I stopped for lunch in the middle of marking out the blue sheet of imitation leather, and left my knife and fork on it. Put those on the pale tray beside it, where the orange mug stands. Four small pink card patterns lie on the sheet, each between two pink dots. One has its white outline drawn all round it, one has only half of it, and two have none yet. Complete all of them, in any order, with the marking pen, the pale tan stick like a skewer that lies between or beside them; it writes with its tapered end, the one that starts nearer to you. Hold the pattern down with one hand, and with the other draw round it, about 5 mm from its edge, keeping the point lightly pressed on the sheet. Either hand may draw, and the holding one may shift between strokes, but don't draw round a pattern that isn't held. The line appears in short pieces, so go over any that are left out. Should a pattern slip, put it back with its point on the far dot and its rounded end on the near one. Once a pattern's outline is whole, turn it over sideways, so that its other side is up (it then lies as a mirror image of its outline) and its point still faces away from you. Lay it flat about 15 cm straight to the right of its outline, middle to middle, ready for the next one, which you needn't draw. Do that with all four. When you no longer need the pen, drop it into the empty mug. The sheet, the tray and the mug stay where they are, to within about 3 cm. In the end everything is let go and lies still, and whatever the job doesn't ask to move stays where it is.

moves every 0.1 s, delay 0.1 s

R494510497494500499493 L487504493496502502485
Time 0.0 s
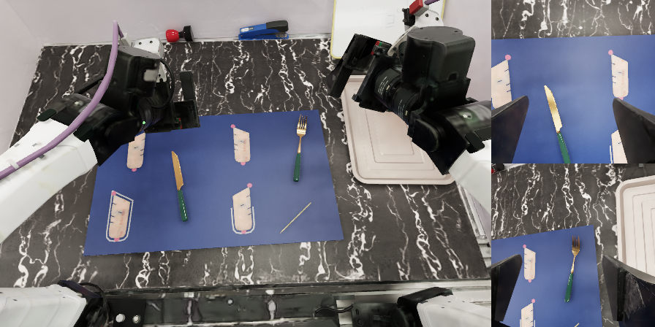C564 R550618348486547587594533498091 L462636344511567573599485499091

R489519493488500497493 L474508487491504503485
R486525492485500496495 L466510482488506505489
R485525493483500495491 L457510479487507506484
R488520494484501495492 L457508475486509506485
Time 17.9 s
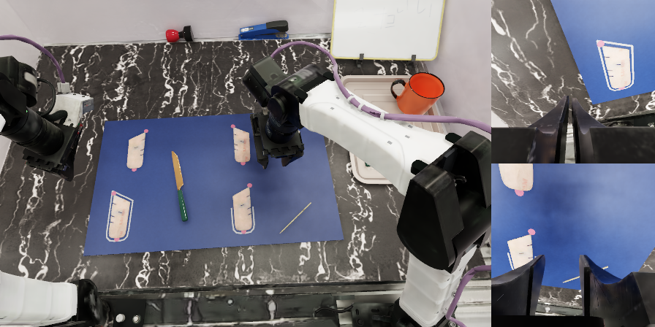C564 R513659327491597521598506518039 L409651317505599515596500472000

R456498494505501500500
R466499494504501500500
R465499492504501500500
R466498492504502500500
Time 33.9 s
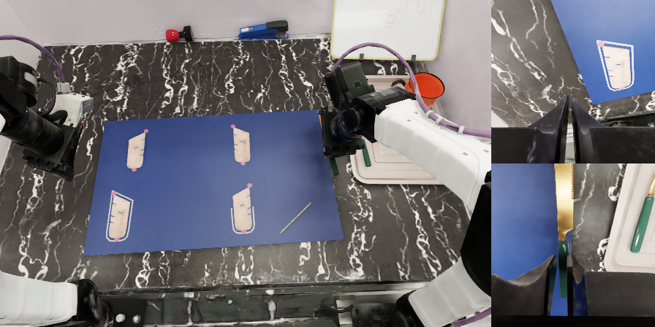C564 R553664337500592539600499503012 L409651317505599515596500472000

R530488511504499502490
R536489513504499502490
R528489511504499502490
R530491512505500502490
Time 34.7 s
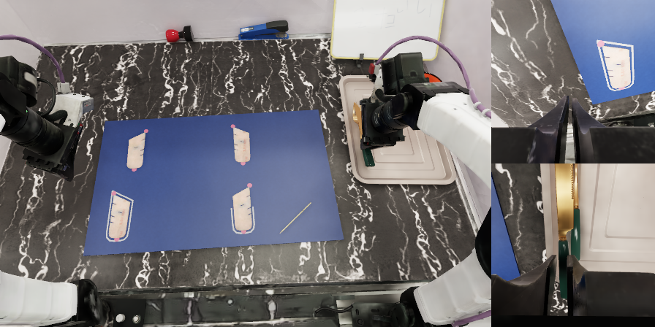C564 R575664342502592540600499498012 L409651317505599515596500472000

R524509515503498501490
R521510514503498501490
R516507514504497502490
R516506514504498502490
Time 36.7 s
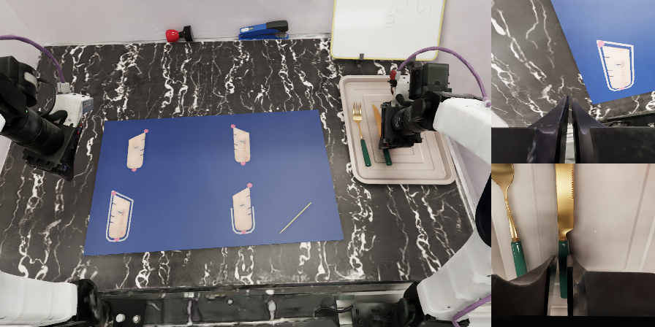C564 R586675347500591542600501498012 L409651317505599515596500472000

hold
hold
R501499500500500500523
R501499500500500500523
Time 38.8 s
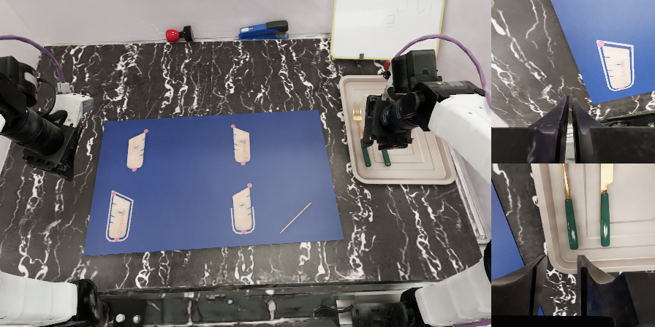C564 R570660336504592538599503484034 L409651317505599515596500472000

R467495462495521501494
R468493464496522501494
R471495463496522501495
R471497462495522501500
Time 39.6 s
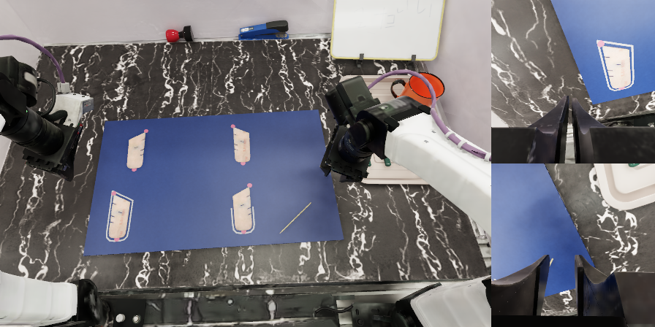C564 R546660318509596528591504458027 L409651317505599515596500472000

R475496464496523499500
R475496464495524499500
R475496465496525499500
R479496472497523499500
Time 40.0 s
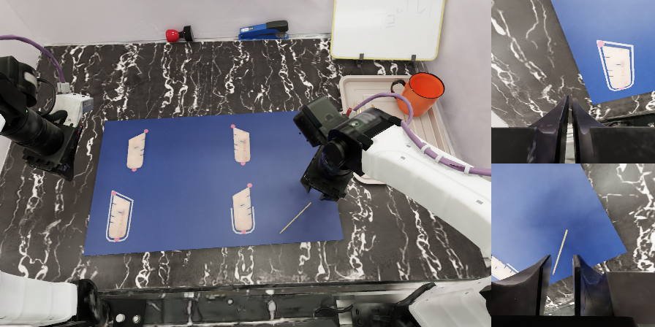C564 R536660307511597522583503444024 L409651317505599515596500472000

R481497477498519498500
R485500482498516497500
R487501484498513497500
R491501486498511497500
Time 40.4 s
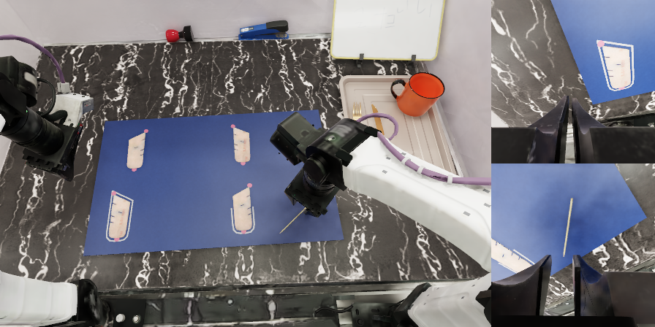C564 R528661301513597518576502435024 L409651317505599515596500472000

R493501488499509497500
R495500490499508497500
R495501491499507497500
R496501492499506497500
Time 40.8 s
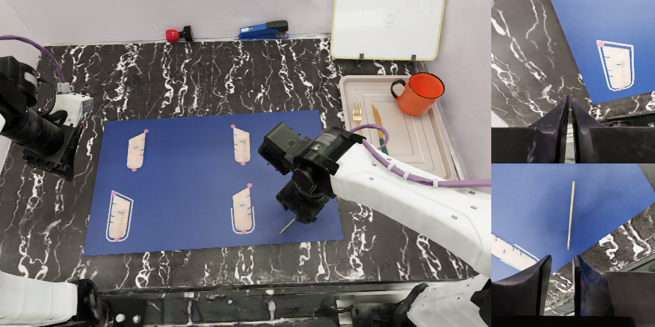C564 R525662299513598518572503431024 L409651317505599515596500472000

R497501492499506497500
R497501492499506497500
R498500492499505497500
R499500494499504497500
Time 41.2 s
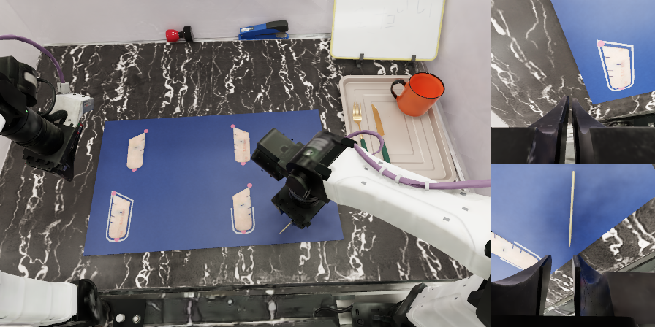C564 R523662297513598517570503429024 L409651317505599515596500472000

R501499495499504497500
R503499496499503497500
R503498497498503497500
R503498497498503497500
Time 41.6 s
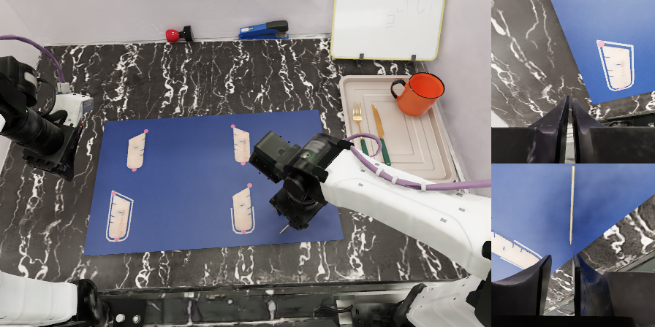C564 R523663297514598517570503428024 L409651317505599515596500472000

R503498497498503497500
R503498497499502497500
R503499497
R503499498
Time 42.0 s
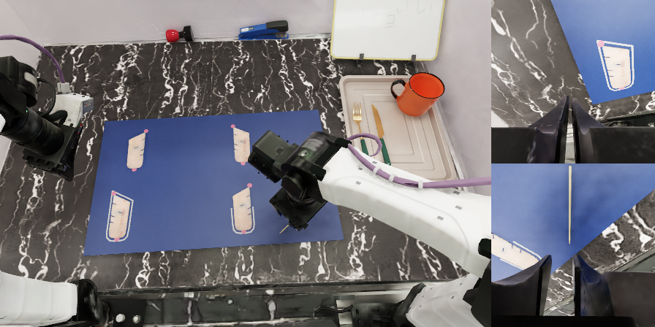C564 R523662296515598515568501427024 L409651317505599515596500472000

R502499500
R501499501
R501500502
hold
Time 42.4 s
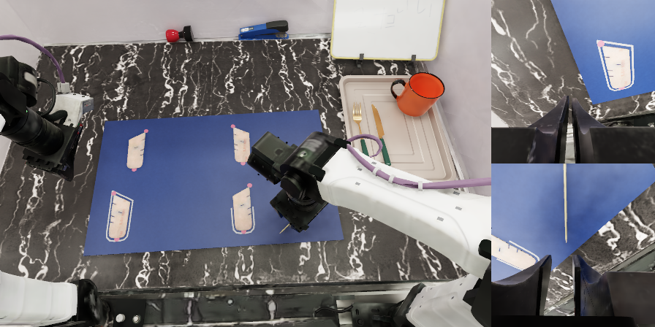C564 R523662296516598515568500427024 L409651317505599515596500472000

hold
hold
hold
R501507500497500504500
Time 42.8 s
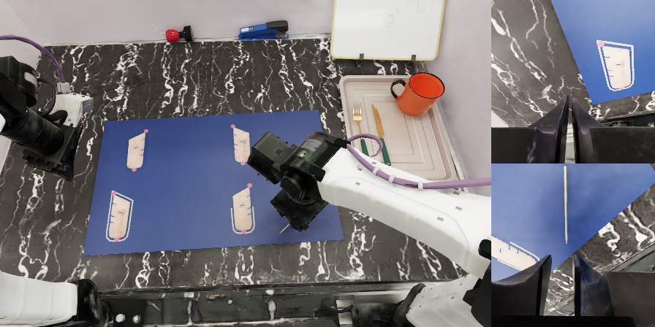C564 R523662296516597515568500427024 L409651317505599515596500472000

R502513499493500507500
R503519497490500510500
R504523495487499511500
R502524493486498513500
R499522492485497515500
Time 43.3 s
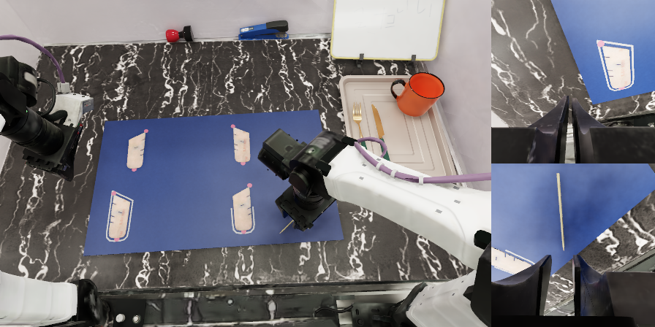C564 R526668296510599506566498425024 L409651317505599515596500472000

R497523492488496512500
R496521492492496509500
R494519493496496506500
R495517494497497505500
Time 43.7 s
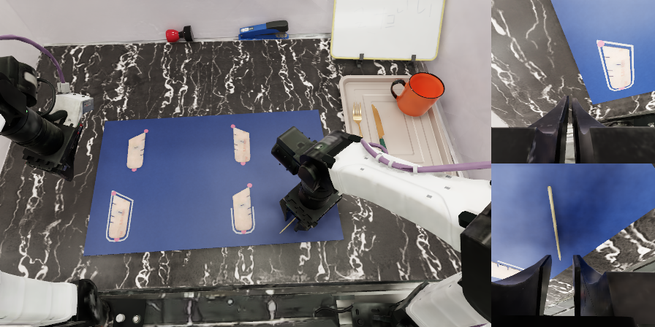C564 R526673296504600500566497425024 L409651317505599515596500472000

R496514495497497504500
R497513494497498503500
R495510495498498504500
R492508496498498504500
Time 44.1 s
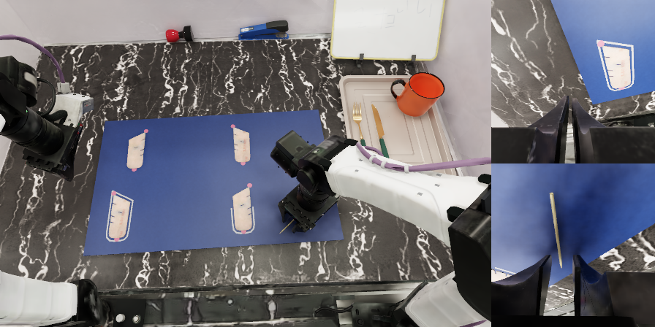C564 R526675296503600500567498425024 L409651317505599515596500472000

R492508496498498504500
R494511495498498503500
R495509494498498503495
R495508494498498503495
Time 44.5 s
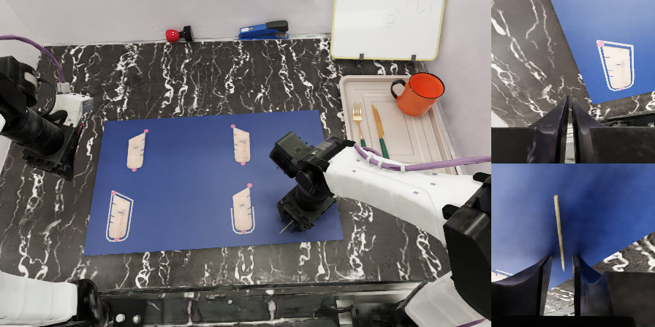C564 R525676297502600501567499426022 L409651317505599515596500472000

R495508494497498503500
R496508493497498503500
R496508493497498503500
R496508493497498503500
R497508493497498503495
R497508493497498502495
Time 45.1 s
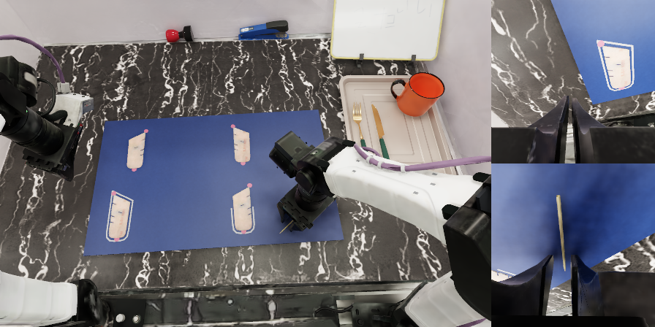C564 R525676297502600501567500426019 L409651317505599515596500472000

R497508494498498502500
R497508494498499502500
R496508494498499502500
R497508494498499502500
R497508494498499502494
R497508494498499502494
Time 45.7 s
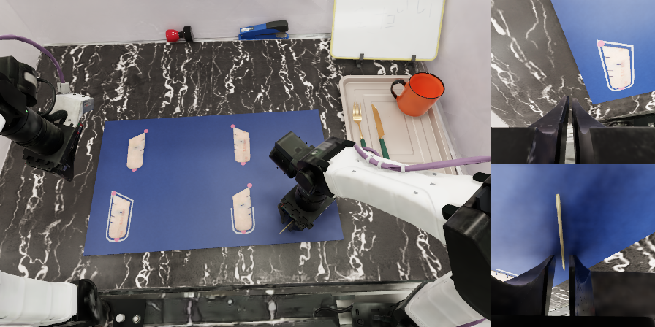C564 R525676297502600500567499426012 L409651317505599515596500472000

R497508494498499502495
R496508495498499503500
R496508495498499503500
R496508496498499503500
R496508496498499503491
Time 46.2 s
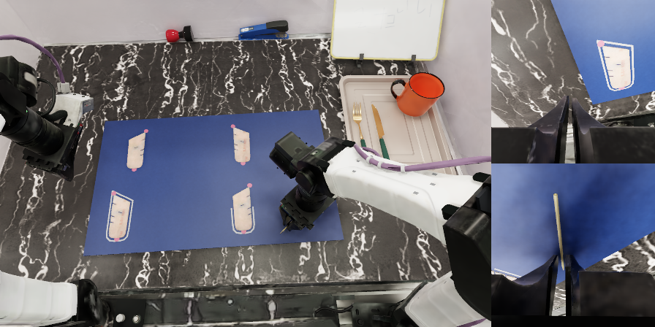C564 R525676296502600500568499426007 L409651317505599515596500472000

R496508496498499502492
R495508497499499503500
R495508497
R495508497
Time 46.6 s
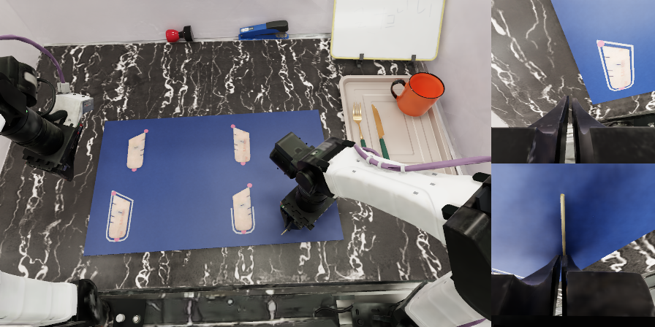C564 R525676296502600499568498427003 L409651317505599515596500472000

R495508497
R495508497
R495508497
R495508497
R495508497
R496496497
R495485497
R495473497
R495462498
R496464499500500503498
R498472497
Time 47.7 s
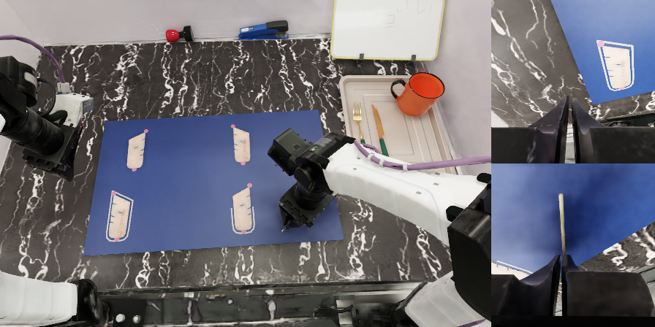C564 R523671297501600500568499427003 L409651317505599515596500472000

R500483494
R500488494
R499489496
R498489497
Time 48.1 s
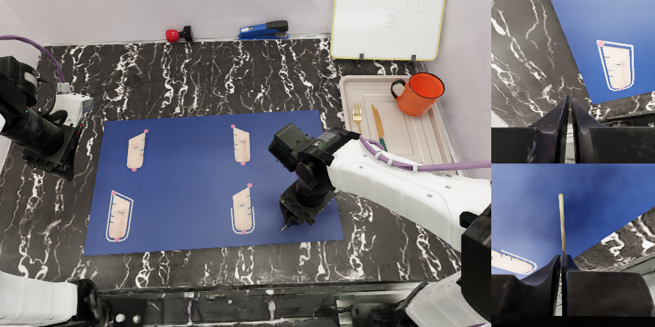C564 R524669296502600499568498427003 L409651317505599515596500472000

R497489498500500503498
R497491500
R498495501
hold
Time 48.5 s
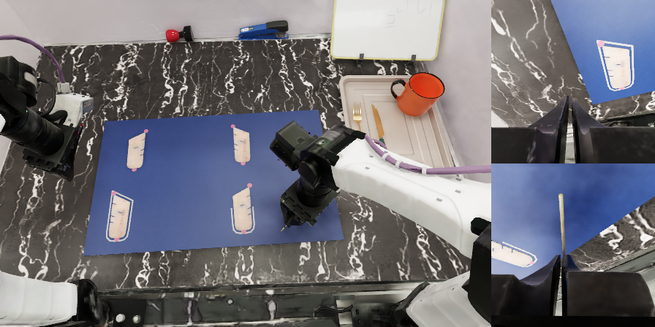C564 R523666296499600499568500427003 L409651317505599515596500472000

hold
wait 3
R492495506506494500498 L507506511499498492500
R482489511511489501498 L513511523498496485500
R474483516516483502498 L519515534497494478500
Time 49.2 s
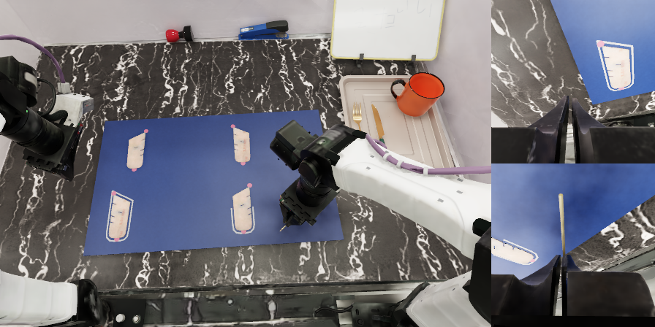C564 R521665296498600502571503430003 L410653319510599513596494474000

R470480519520480502498 L523515540497492474500
R471481523522479502498 L527513540498492472500
R471482525523479501498 L529510540499491471500
R470483527524478502498 L530509540499491471500
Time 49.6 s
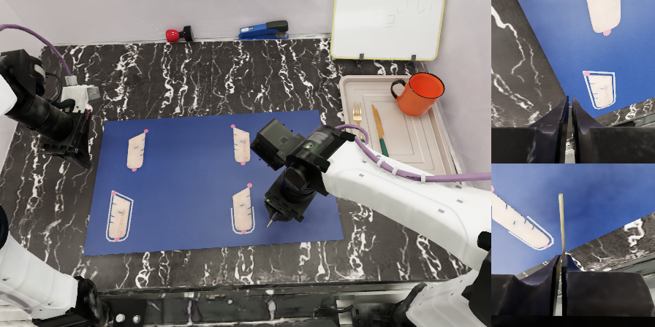C564 R513661299494599515582513444003 L414659329528596510595474481000

R469485528525478502498 L530509540499491470500
R468489528525478502498 L530508541499491470500
R467491529525478503498 L530508541499491469500
R465493530526478503498 L529507539499491470500
